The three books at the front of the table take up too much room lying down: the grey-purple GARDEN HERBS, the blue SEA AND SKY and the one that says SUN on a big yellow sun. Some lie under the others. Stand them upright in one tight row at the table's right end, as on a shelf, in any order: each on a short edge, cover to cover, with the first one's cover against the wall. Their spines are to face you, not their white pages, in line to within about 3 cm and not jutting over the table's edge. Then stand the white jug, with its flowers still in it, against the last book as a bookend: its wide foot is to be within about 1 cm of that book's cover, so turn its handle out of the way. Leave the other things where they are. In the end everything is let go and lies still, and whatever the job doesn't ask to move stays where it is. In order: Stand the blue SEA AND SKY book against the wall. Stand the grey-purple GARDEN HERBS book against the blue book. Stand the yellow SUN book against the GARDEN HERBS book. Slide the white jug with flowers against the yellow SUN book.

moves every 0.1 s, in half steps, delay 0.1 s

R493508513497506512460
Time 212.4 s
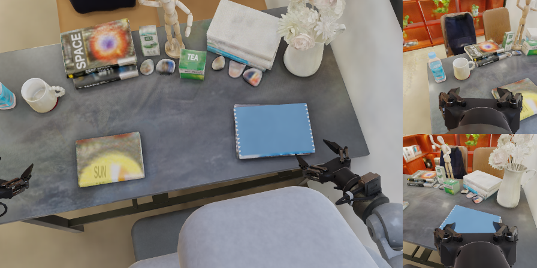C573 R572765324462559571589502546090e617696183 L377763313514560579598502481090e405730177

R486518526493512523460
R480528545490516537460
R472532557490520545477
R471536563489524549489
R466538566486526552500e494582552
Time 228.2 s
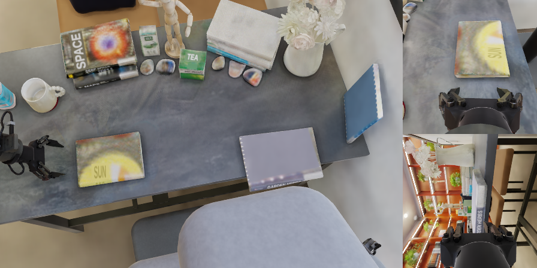C573 R574808299442502582502600499046e607725192 L393808323549587508516500401090e380717235

R469510554
R457494562
R452492565 Le488478506
R458492556 Le488476508
R467492544
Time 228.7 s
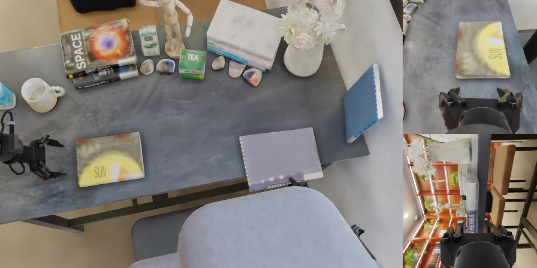C573 R566811312442501582501600500046e604734199 L394808323549587508516500401090e379715235

R481496522
R490496508e505500505
Re507498504
hold
hold
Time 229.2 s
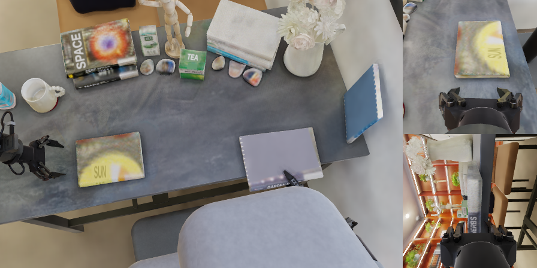C573 R563811316442500582500600500046e604736201 L394808322549587508516500401090e379714235

hold
hold
hold
R502500500500500500460 L516514504
R500500500500500500460 L531530507
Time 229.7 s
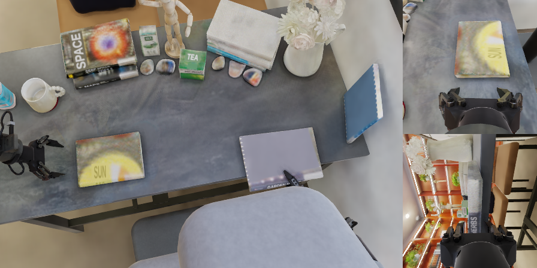C573 R563811316442500582500600500040e604735200 L394808323549587509516501401090e379714236

R504472499500500500466 L549530503
R508444500500500500475 L555520502
R527408508504500481475 L572508500498500498500
R540384522509502461475 L591504496499502496500
R551384528512502449490 L610502493501502494500
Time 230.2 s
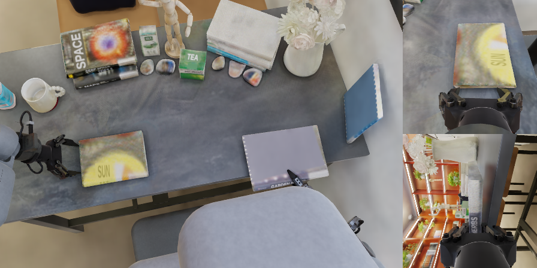C573 R566802316443508582512599499026e608726194 L407813325549587509518500402090e381717236

R549398528511500445490 L617502492502502492500
R548418532509500443490 L620500488500502492500
R548430540511500441490 L620500488500502492500
R547444548511498441490 L622500489502502492500
R546454552511498443490 L622500489502502492500
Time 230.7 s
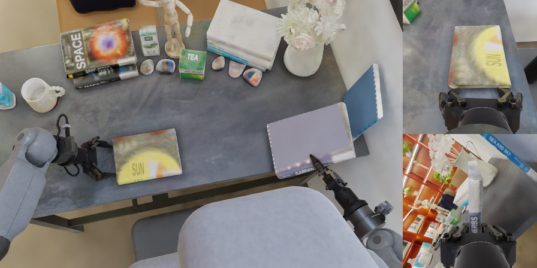C573 R581785324455531584561579503026e614707186 L434813324554584510518500402090e383721234

R544462557511500443490 L622500487499502494500
R544466559511500441490 L620500488499502494500
R541466561511498441490 L618498488502502492500
R541468563511498443490 L616500488502502492500
R543470565513498445490 L618500486501502494500e542546505
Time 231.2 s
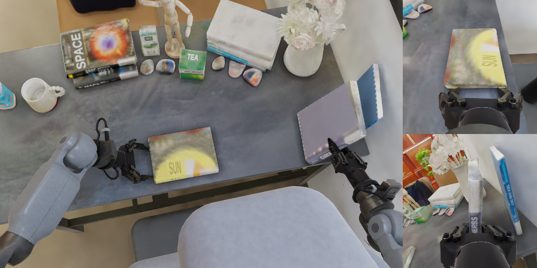C573 R596782336478547586594535505026e619704189 L463813322558581511519501402090e389729236

R544472566512498447490 L620500488499502494500e548550507
R547484554510498463490 L620496488500500492500
R549496544507498479490 L613498491502500492500
R558508532504500491490 L611500489501502494500
R558508526 L611500489499502494500
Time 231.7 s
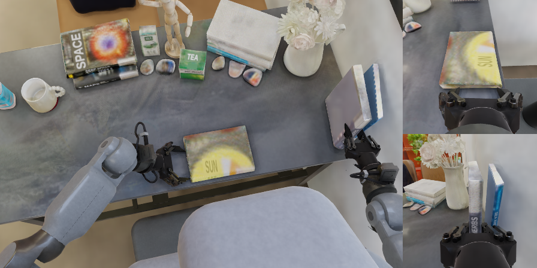C573 R609782347494548588600501506025e625707197 L492813321562577512519501402090e400740239

R546506521 L593498488
R537512517 L572502490501500496500
R522508511 L563502494e541526499
R511504505 L566502490499500496500
R508502502 L543500493
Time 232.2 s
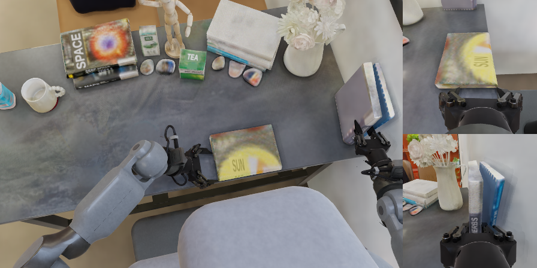C573 R616784350493546589600501507026e626708200 L513813319565575513519501402090e410746241

R506502501 L509502496
R506502501 L498504498
R506502499
R506502499
R504502499
R504500499
R504500499
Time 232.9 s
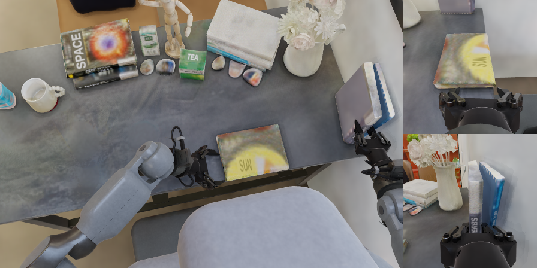C573 R617785350494546589600501507026e626708200 L516813319566574512519500402090e412748241

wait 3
R502500500500500498514 L472490498
R502500500500500498513 L444482493
R500498471500500500510 L419470494502494500500
R492496445 L418462491500492498500
R494498419 L417458493501488496500
R491498406499500504500 L417454495503484497500
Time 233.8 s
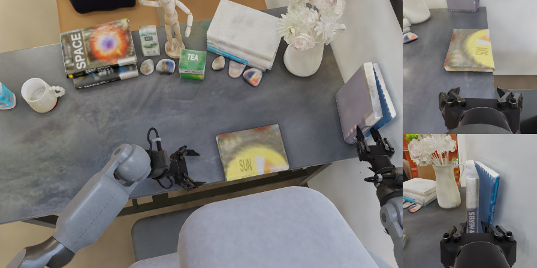C573 R619784343495546589600499506037e624706195 L499807317565574516524500403090e402742234

R442502423502500527500 L417454493502484498500
R393504447503502550500 L417454495500484498500
R362506475499502557500 L416454497501484496500e466466441
R354506491495502556500 L415456495502484498500e468462441
R347506512490502553500 L417456493502484498500
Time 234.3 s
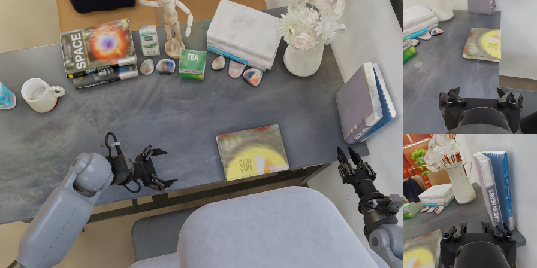C573 R600786329482543588595532503037e615704185 L476796316563573526538500408090e391733219

R347508522484500550500 L415456495503484497500
R345502532485498548500 L417458495501484496500
R348502535483500545500 L419460496500486498500
R352506546474502541500 L435466497502488500500
R354506555469502536500 L447474498502490500500
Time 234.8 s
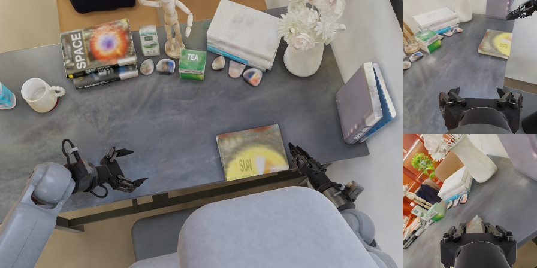C573 R565793333466550580574567490037e611719192 L455786315560571536551500414090e383720207

R373500571463504520500 L479484495
R390504577453504508500 L494494499
R410492590455502498500 L505498497
R425492594453500491500e459598724 L502498498
R439492587457498490500e461564723 L502498498
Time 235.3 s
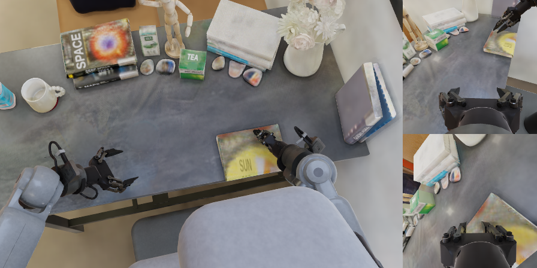C573 R541802345466578552566559454037e601747221 L450784315559571539554501416090e381716204

R454488586466498488500 L502498500e492488506
R464490566475500492500 L502498500e492488506
R466490548484500496500
R478494526494500499500
R483492512e499496520
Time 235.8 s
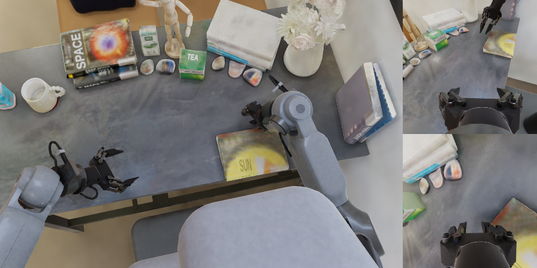C573 R534803359474592528571538440037e592755259 L450783315559571538554500416090e380714205

R489494504e506496508
R495494503
R495494503
R493494503
R495494503
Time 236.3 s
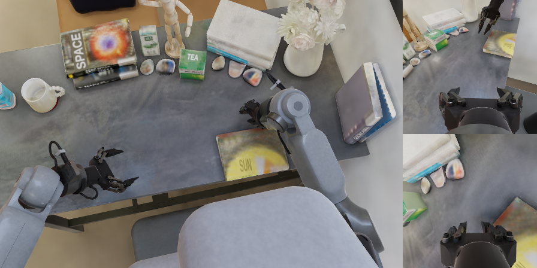C573 R533803359473592528571538440037e591755261 L450783315559571538554500416090e380714205

R498496502
hold
hold
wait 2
R500522500
R500544500498500500500
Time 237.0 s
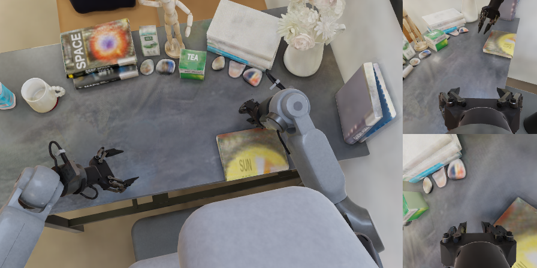C573 R532802360473592529570539441037e592755261 L450783315559571538554500416090e380714205

R503554495
R501546496
R505526470494500501500
R511510445492500500500
R513502433492500498500
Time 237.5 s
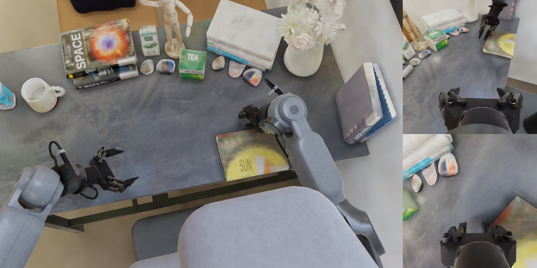C573 R533811357473593526570538440037e592755258 L450783315559571538554500416090e380714205

R518502428493500496500
R517506436492500498500
R514506446492500498500
R511480468502500500500
R508452483512500503500
